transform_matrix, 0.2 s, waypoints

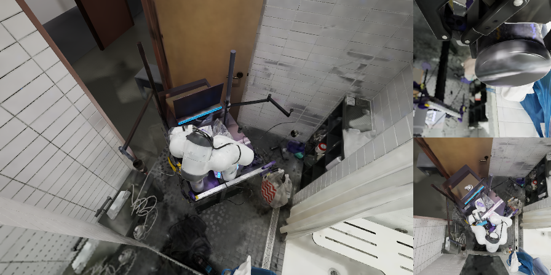R -6 236 199, -94 30 -18, -31 -95 4, 78. Camera -405 338 1276, 50 -22 -84, -42 -91 0
matrix: 0.163 -0.308 -0.937 -0.006 -0.090 -0.951 0.297 0.236 -0.983 0.036 -0.183 0.199; gripper: 0.078

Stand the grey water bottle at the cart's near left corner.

matrix: 0.180 -0.308 -0.934 -0.006 -0.058 -0.951 0.303 0.232 -0.982 0.000 -0.190 0.186; gripper: 0.038
